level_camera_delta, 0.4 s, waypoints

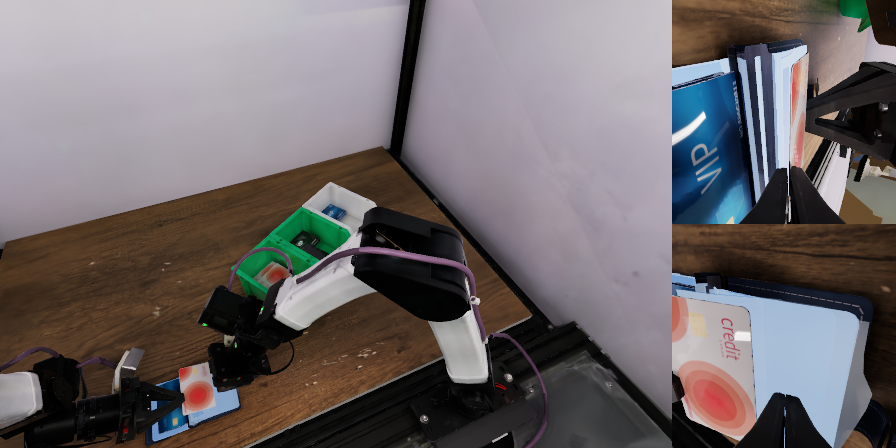R -209 688 252, -52 82 -23, 76 57 33, 0. L -278 669 221, 82 45 36, 42 -89 15, 1. Camera 707, 0 72 70, 100 0 0

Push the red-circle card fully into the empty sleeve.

R500500500500500500500 L478496488497500500499
